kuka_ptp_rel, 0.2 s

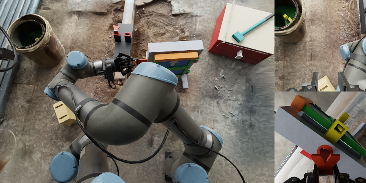R joints -30 -134 -75 -140 43 -134, 516 3 148, 28 -95 -11, -60 -8 -80, 23. L joints -37 -63 -99 -96 76 51, 359 390 436, 34 0 -94, 0 -100 0, 35. Camera 159 -57 831, 27 6 -96, 8 -100 -4

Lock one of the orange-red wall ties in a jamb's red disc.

R: PTP_REL {A1 -0.56, A2 0.38, A3 0.64, A4 1.72, A5 1.64, A6 -16.19}
R: GRIP(0.3)
L: GRIP(35.5)
